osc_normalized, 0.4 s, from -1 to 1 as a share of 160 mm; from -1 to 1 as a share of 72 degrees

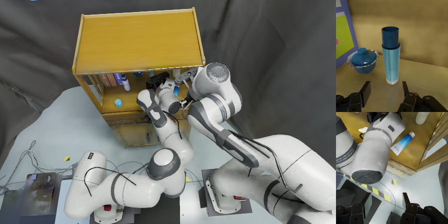R 316 -133 272, 28 14 -95, 43 -90 -1, 55. L 627 32 62, 87 28 -41, 31 -95 0, 56. Camera -138 -15 1081, 46 -2 -89, -8 -100 -2

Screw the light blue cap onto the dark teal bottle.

[0.000, 0.000, 0.000, 0.000, 0.000, 0.000, -0.24, 0.009, -0.013, -0.005, 0.000, -0.002, 0.000, -0.26]
